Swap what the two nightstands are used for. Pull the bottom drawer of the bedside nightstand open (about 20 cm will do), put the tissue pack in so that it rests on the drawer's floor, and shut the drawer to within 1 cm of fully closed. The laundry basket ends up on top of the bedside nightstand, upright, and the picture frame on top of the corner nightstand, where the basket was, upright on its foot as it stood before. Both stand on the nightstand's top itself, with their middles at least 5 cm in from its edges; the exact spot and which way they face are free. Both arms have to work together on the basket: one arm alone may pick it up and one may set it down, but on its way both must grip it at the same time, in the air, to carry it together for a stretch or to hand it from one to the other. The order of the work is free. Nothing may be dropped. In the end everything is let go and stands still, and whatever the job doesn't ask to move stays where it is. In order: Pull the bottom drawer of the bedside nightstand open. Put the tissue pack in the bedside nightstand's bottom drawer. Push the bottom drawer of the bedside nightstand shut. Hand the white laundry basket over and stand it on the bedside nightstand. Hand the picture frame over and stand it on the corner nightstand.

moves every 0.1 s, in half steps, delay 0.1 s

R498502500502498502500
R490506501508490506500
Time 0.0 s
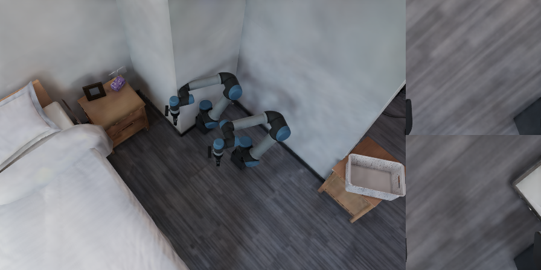C560 R438999643498600500499500600085 L525999552501600500500500600085

R480512505517478511500
R470518506527466517500
R460520502535456522500
R452516496541448528500
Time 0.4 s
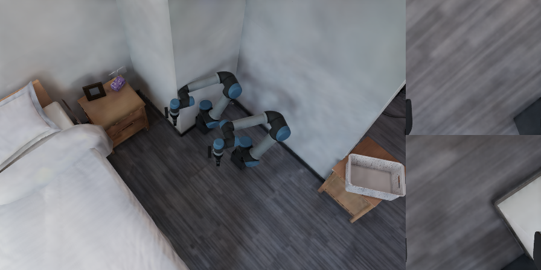C560 R434999644489599510485488598085 L525999552501600500500500600085

R449510487547444530500
R451500477550442535500
R456490466554442537500
R464478456554444541500
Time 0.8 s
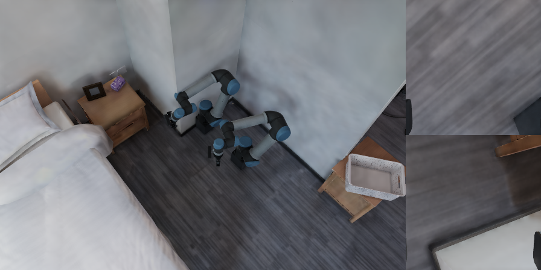C560 R424999641462588529459455580085 L525999552501600500500500600085

R477466447554448543500
R493458442552452543500
R509452440552458541500
R523450445546466538500
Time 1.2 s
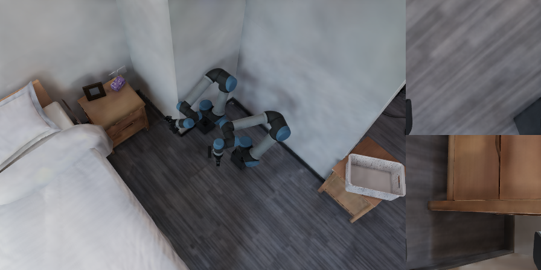C560 R420999631430561537456422545085 L525999552501600500500500600085

R535452450540472536500
R540456458534478532500
R542464468529484527500
R535474478521490521500
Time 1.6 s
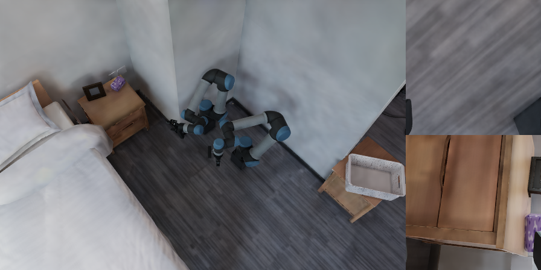C560 R426999622413534535470406517085 L525999552501600500500500600085

R523488487513494513500
R510500495508496504500
R504504500
R502506502
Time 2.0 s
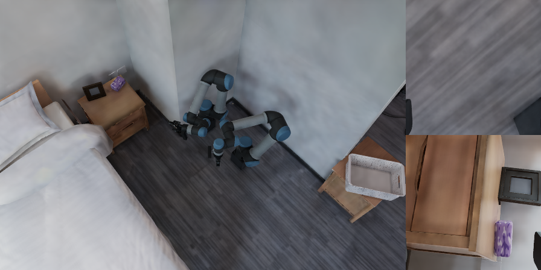C560 R429999619409524533477403509085 L525999552501600500500500600085

R502506502
R502506502
R502506502
R502504500
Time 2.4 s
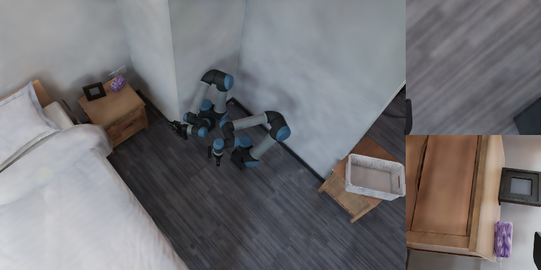C560 R429999619409524533477403509085 L525999552501600500500500600085

hold
hold
hold
hold
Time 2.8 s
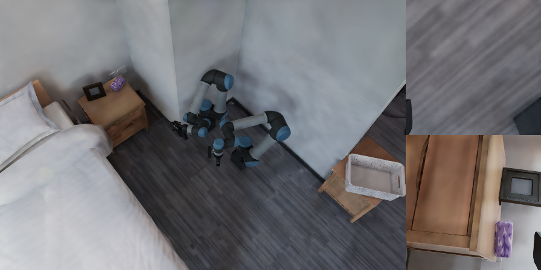C560 R430999619409524533477403508085 L525999552501600500500500600085

R494502498
R478506491498502500500
R455514482498506498500
R429524472498508498500
R406534465498510496500
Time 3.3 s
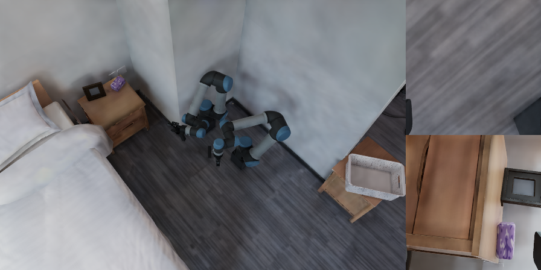C560 R425999617410525535477403509085 L525999552501600500500500600085

R384546464496510498500
R364558467494512498500
R345572476494512498500
R330586489496514498500
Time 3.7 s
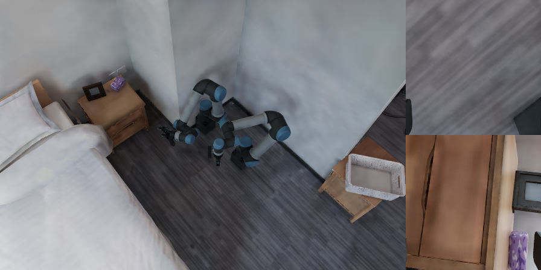C560 R404999611413527540476404513085 L525999552501600500500500600085

R322600505496512500500
R319614523498512502500
R322624541498512504500
R329632561500512504500
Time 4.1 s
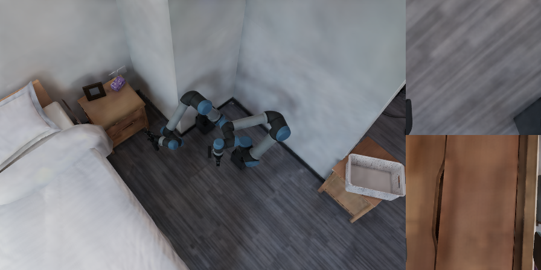C560 R372999613416528546477404517085 L525999552501600500500500600085

R344634578500512506500
R361634589502510506500
R381630594502510506500
R403620595504508506500
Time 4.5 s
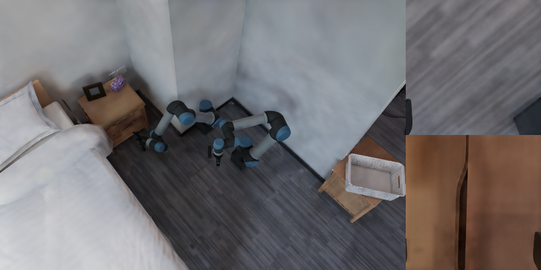C560 R345999627419525552482403518085 L525999552501600500500500600085

R423606590504508506500
R444588579504506504500
R461568562502504504500
R476542539
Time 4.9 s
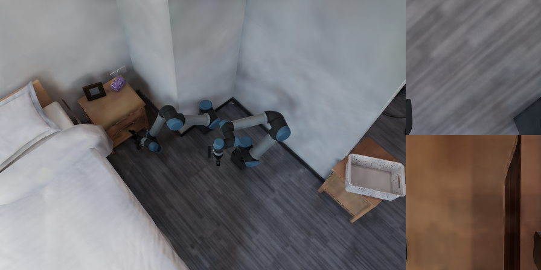C560 R332999643420521557485402516085 L525999552501600500500500600085

R487518517
R494504504
hold
hold
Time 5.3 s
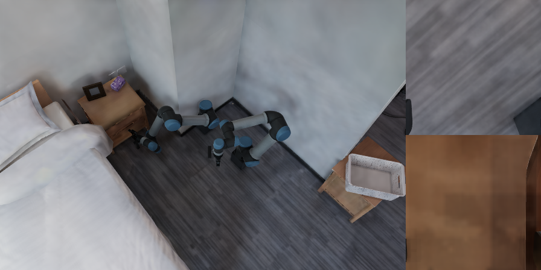C560 R330999646420521557486402516085 L525999552501600500500500600085

hold
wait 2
R493500510
R487502519
R481502527
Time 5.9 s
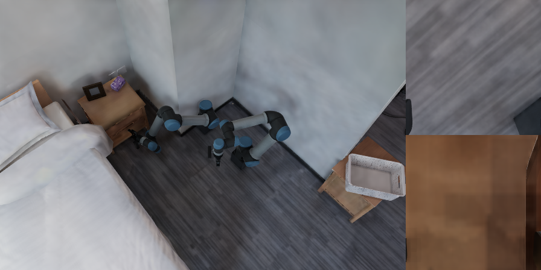C560 R329999647420520557486402516085 L525999552501600500500500600085

R481502527
R483500523
R485502521
R487502517
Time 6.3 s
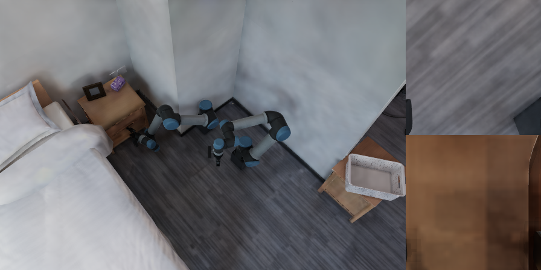C560 R326999651420521557486402516085 L525999552501600500500500600085

R487502515
R489502511
R492502510
R498502506
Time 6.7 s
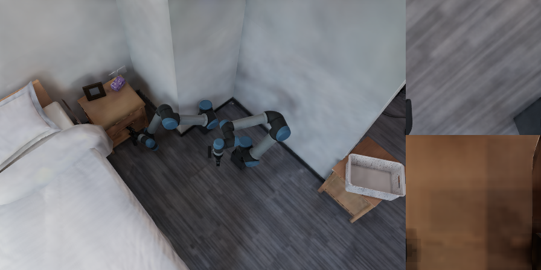C560 R323999654420521557486402516085 L525999552501600500500500600085

R500504504
R500508502
R500510502
R508510492
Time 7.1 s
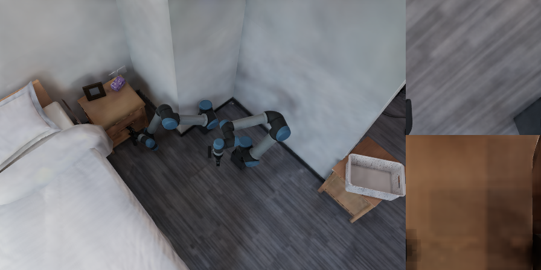C560 R323999654420520557487402516085 L525999552501600500500500600085

R517510483
R523510475
R517508483
R517508481
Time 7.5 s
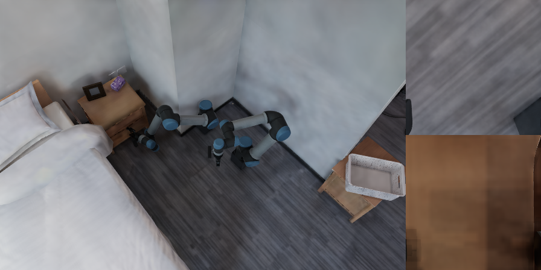C560 R325999651420520557488402517085 L525999552501600500500500600085

R519508479
R524508471
R517508479
R519508479
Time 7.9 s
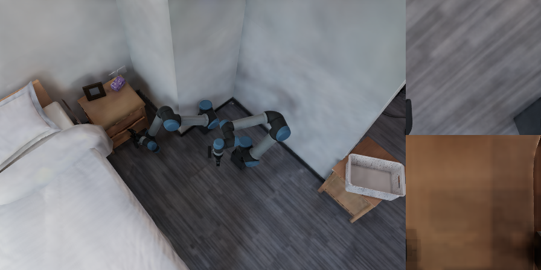C560 R328999648420520557488402517085 L525999552501600500500500600085

R519508477
R526506469
R517508479
R519508479
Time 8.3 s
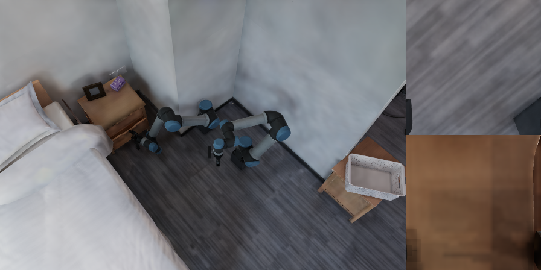C560 R331999644420520557488402517085 L525999552501600500500500600085

R519508477
R524506469
R517506479
R517508477
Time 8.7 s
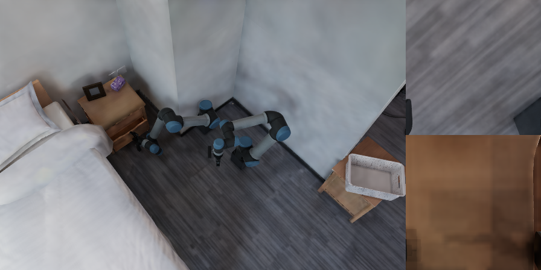C560 R334999641420520557488402517085 L525999552501600500500500600085

R519508475
R526506469
R517506477
R517506477
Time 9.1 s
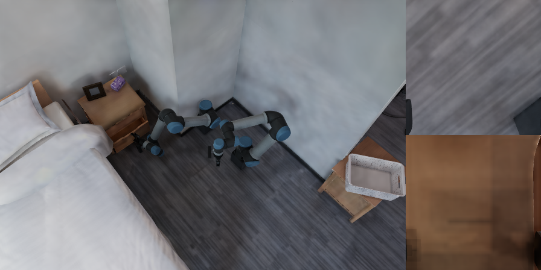C560 R337999637420520557488402517085 L525999552501600500500500600085

R519506475
R524506469
R517506477
R517506477
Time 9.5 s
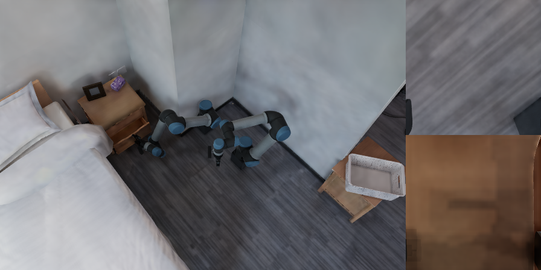C560 R340999633421520557488402517085 L525999552501600500500500600085

R519506475
R524506467
R517506477
R517506477
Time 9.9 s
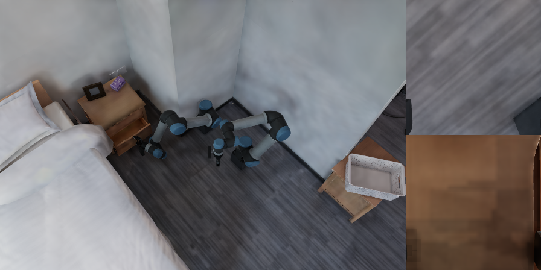C560 R342999630421520558488402517085 L525999552501600500500500600085

R519506475
R524506467
R517506475
R517506477
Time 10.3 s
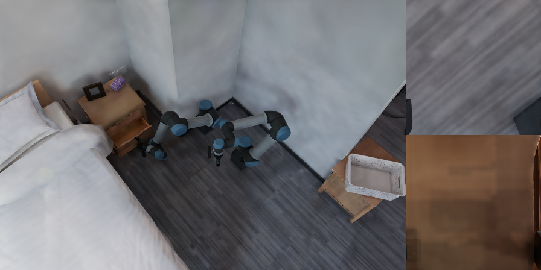C560 R345999626421520558488402517085 L525999552501600500500500600085

R517506475
R524506467
R517506475
R517506475
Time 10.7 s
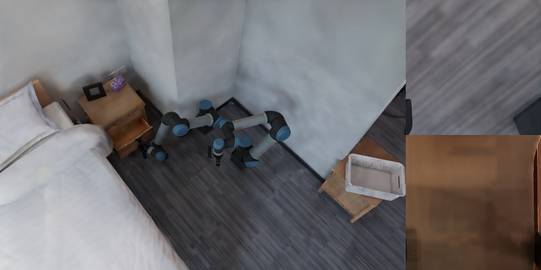C560 R348999622421520558488402517085 L525999552501600500500500600085

R517506475
R522506467
R515506475
R517506475
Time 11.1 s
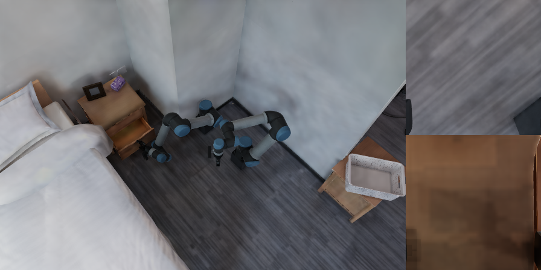C560 R351999619421520558488402517085 L525999552501600500500500600085

R517506473
R524506467
R517506475
R517506475
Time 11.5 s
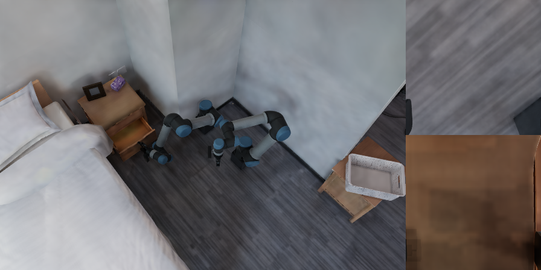C560 R354999615421520558488402517085 L525999552501600500500500600085

R517506473
R522506467
R515506475
R509502484
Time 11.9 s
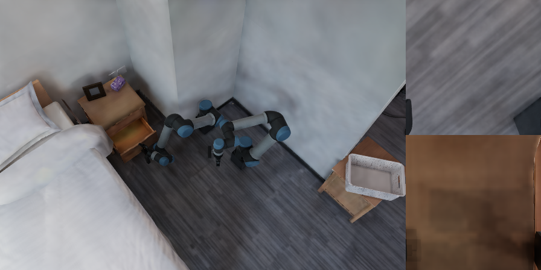C560 R357999611421520558488402517085 L525999552501600500500500600085

R505496490
R511474483
R517452477
R523416473496500494500
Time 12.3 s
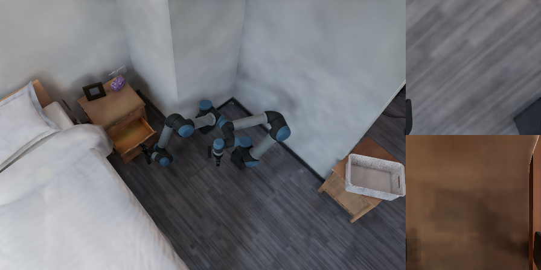C560 R358999609421520557487402516085 L525999552501600500500500600085

R525394477493500488500
R518376493483500477500
R512372507479500471500
R507370516476500467500
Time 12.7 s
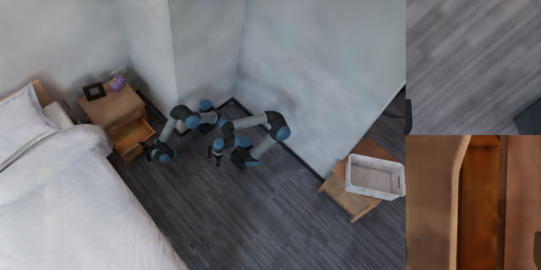C560 R361999606423532556477405522085 L525999552501600500500500600085

R507370518476500465500
R507372520476500465500
R505368520476502467500
R505368518476502467500
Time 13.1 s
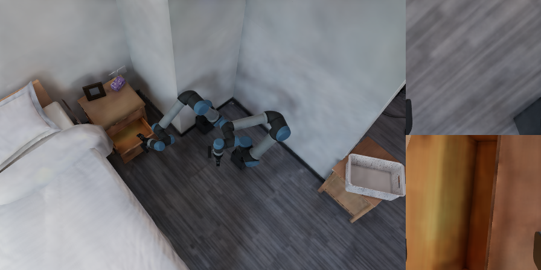C560 R362999609434556549456417535085 L525999552501600500500500600085

R505366518474502467500
R505368518474500467500
R505366520476500467500
R503390516481500473500
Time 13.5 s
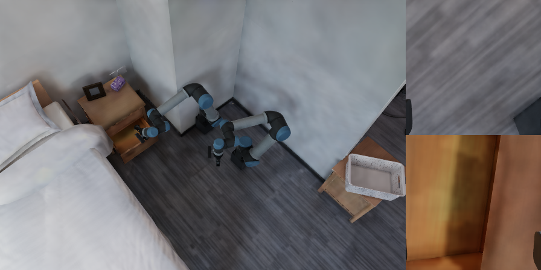C560 R363999612449576540440435547085 L525999552501600500500500600085

R503412512485500479500
R504454506491500490500
R504474504
R504492502
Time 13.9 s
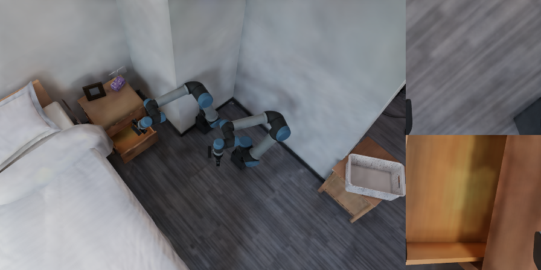C560 R363999614459585533433448552085 L525999552501600500500500600085

R502492502
R502492502
R502494502
R502496502
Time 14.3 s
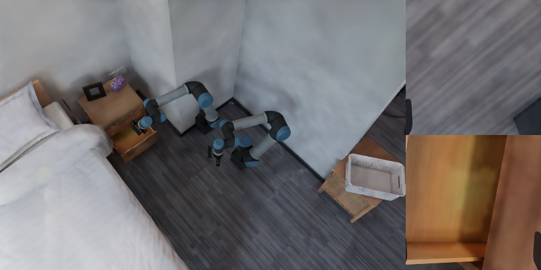C560 R363999614459585532433448552085 L526999552501600500500500600085

hold
hold
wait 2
R492502508500500498500
R467504528499500490500
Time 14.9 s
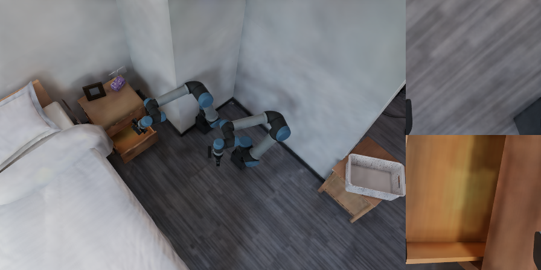C560 R363999615459585532433448552085 L526999552501600500500500600085

R433508561493500482500
R399510597487498471500
R375512632482496467500
R361508665474494465500
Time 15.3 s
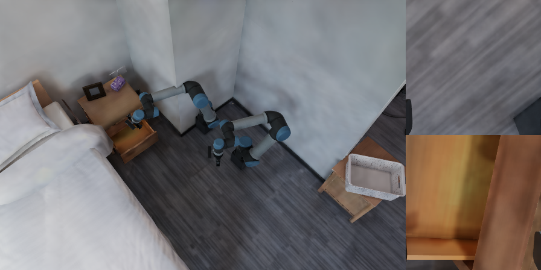C560 R351999627470591528427459554085 L526999552501600500500500600085

R358506697466494468500
R364498725459494474500
R377492746455494484500
R397484761452494492500
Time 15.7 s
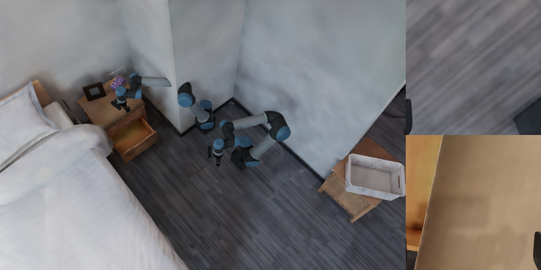C560 R326999664487599506419486557085 L526999552501600500500500600085

R418478764452494502500
R441474757457496510500
R464474738463498516500
R480476705471500519500
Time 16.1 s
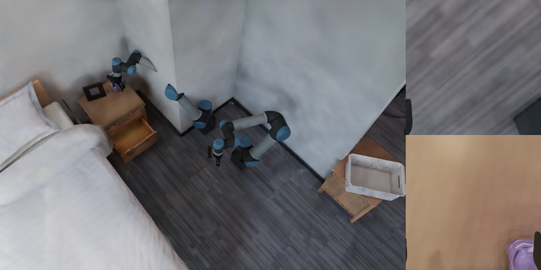C560 R313999711485596477418501557085 L526999552501600500500500600085

R492480658477500517500
R495490598485500511500
R498500544494500504500
R495506512
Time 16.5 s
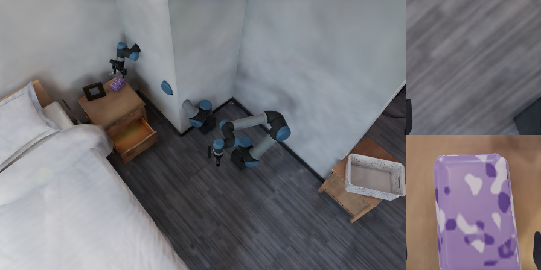C560 R311999738476591465418500557085 L526999552501600500500500600085

R496506500
R496506500
R496506498
R496506498
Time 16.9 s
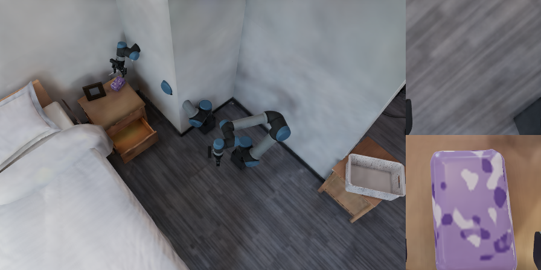C560 R311999739477591465418500557085 L526999552501600500500500600085

R496504498
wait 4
R498506498
R498512496500498500500
R494520494500496500500
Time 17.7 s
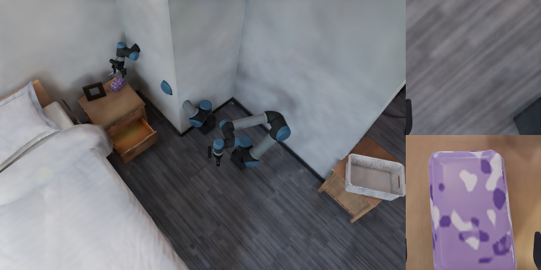C560 R311999738477591465417501557085 L526999552501600500500500600085

R495522490500494500500
R493524490500492500500
R495528488500492500500
R493528490500492500500
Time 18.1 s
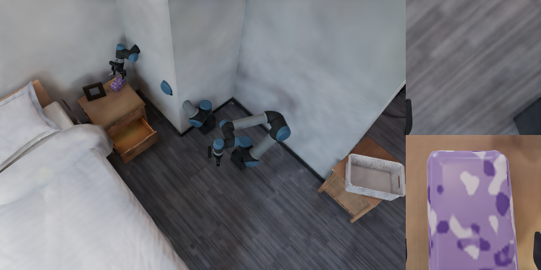C560 R310999737478591464415501553085 L526999552501600500500500600085

R493528488500494500500
R493524490500494502500
R495524490
R496516494
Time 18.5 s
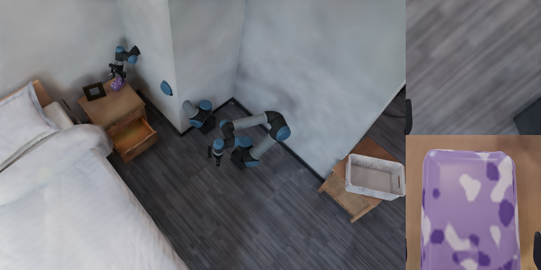C560 R308999735480591463413501550085 L526999552501600500500500600085

R498512492
R498510492
R498514492
R500506494
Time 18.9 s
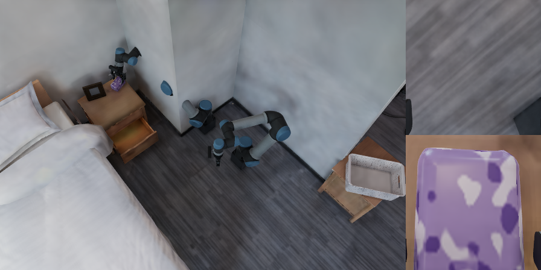C560 R307999734480591463413501550085 L526999552501600500500500600085

R500504494
R500502494
R498504494
R500504494
